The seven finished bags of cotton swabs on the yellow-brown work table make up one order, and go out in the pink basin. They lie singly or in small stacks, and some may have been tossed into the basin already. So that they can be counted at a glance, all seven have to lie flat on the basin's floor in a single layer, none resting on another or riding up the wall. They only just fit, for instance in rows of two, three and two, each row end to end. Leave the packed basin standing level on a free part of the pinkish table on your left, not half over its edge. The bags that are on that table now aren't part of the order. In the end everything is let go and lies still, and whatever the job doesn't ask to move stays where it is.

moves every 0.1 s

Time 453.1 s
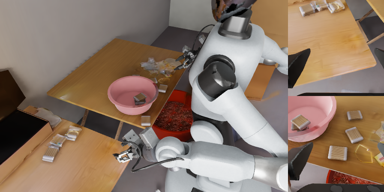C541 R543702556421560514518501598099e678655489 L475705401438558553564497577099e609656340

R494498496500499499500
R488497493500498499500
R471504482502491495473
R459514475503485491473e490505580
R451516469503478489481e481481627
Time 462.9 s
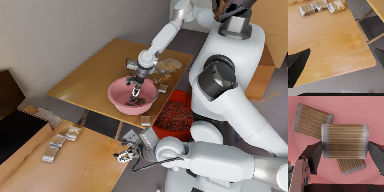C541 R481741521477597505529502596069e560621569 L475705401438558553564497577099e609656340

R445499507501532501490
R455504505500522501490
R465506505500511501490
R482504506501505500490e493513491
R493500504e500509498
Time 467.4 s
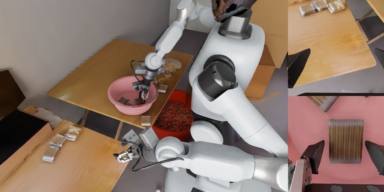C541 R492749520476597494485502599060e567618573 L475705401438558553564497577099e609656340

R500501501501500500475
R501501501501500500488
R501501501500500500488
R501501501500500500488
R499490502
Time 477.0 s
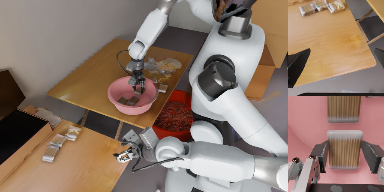C541 R490743535502600500416502554051e540589550 L475705401438558553564497577098e609656340

R498513498
R497511497
R497510497
R497510497
R498506498500499501514
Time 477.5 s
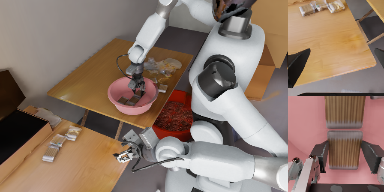C541 R489749534502600500416502554052e538594549 L475705401438558553564497577098e609656340

R498502498500499501509
R499500499500500500506
hold
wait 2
R500489499
R501479500
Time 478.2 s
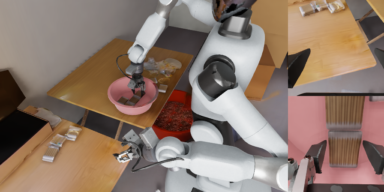C541 R489747533502600501416501554060e539592550 L475705401438558553564497577098e609656340

R499461508500500500529
R500449515499500500529
R496452533499507503520e530469516
R496462543499515504505e533479520
R499477543498524505500
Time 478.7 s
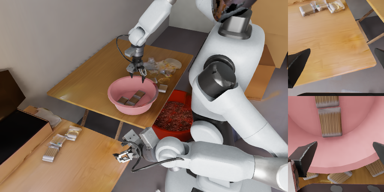C541 R488726546498600498425500566088e551579555 L475705401438558553564497577098e609656340

R496486537497529507500
R498493534496530507500
R496495532496530507500e523502516
R496498532496530507500e519502512
R497501534497530507500
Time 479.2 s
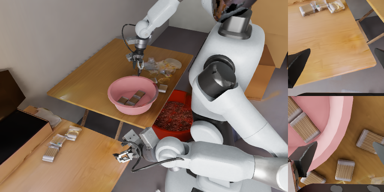C541 R485723564483599496471499596088e564581565 L475705401438558553564497577098e609656340

R498506538497530507500
R498510539497529506500
R497523542498518504500e497518505
R496533543499507502500e484524500
R500534531501503500500
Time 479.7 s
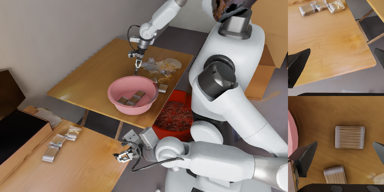C541 R484733583475597499504502600088e566589569 L475705401438558553564497577098e609656340

R500528517
R499515504
R499504502
R498499501
hold
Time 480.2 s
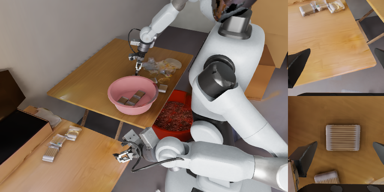C541 R484739586475597500505502600088e564594570 L475705401438558553564497577098e609656340

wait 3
R499508500
R499517500
R501525500
R501527500
R501522500
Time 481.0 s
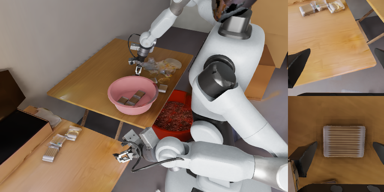C541 R484748586475597500504501600088e561601569 L475705401438558553564497577098e609656340

R501516500
R500508501499500500469
R500503500499500500469
R500500502500501500478
R500500500500501500488
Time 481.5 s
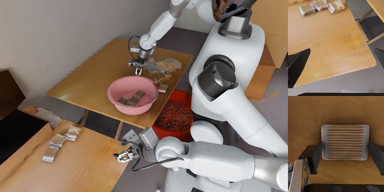C541 R483751586475597499504502600069e560603569 L475705401438558553564497577098e609656340

R501500500500500500488
R501501500500500500488
R501490500
R501479500
R499460497501504500490
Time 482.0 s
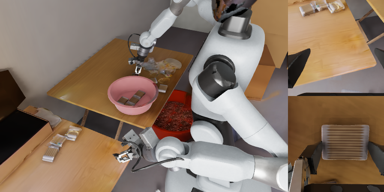C541 R483745586475597500506502600069e562599569 L475705401438558553564497577098e609656340

R500447493501506499490
R496441478499508500490
R494443469499511501490
R492454453499512500490
R491463444499512500490
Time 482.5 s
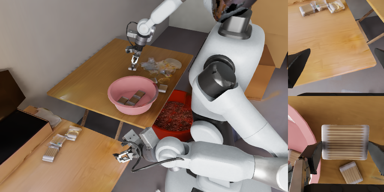C541 R481718573476597505527501596069e568582567 L475705401438558553564497577098e609656340

R490483435499511500490
R489498434500512500490e475497486
R492523439500512499490
R493539446499511500490
R498552463499509499490e476553503
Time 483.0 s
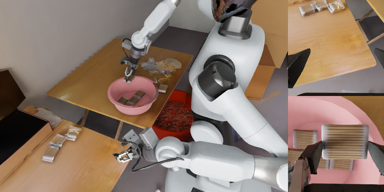C541 R476726545477597511548502588069e555586561 L475705401438558553564497577098e609656340

R499556476500508499490e485565508
R499545489499507500490
R499531495
R497514501e503522505
R499505501e506515506
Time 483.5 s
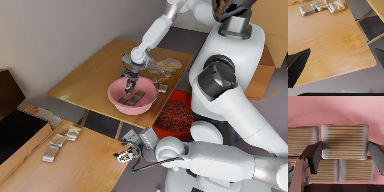C541 R476742541478597512553501585069e551605563 L475705401438558553564497577098e609656340

hold
hold
hold
hold
hold
R500506500
